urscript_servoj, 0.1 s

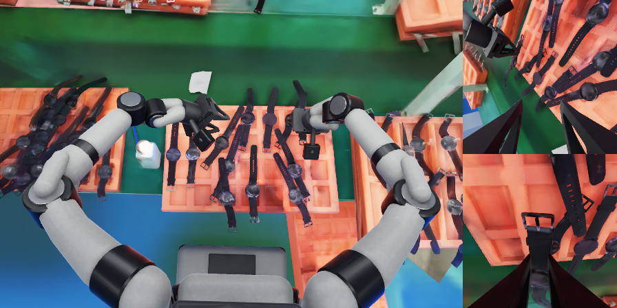R joints -61 41 -67 -74 -66 -50 -32, 498 -190 97, 19 8 -98, -2 100 8, 18. L joints -63 46 -71 -83 -10 -44 -30, 454 52 204, 7 -74 -67, -46 57 -68, 45. Camera 53 15 1171, 31 1 -95, 4 -100 1
servoj([-1.0677, 0.7087, -1.1660, -1.2889, -1.1458, -0.8759, -0.5663]) # right
rq_move(203) # right
servoj([-1.0997, 0.8068, -1.2309, -1.4513, -0.1763, -0.7614, -0.5320]) # left
rq_move(127) # left

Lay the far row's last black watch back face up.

servoj([-1.0745, 0.7103, -1.1647, -1.2827, -1.1381, -0.8903, -0.5804]) # right
rq_move(223) # right
servoj([-1.1044, 0.8074, -1.2366, -1.4673, -0.1769, -0.7450, -0.5260]) # left
rq_move(124) # left
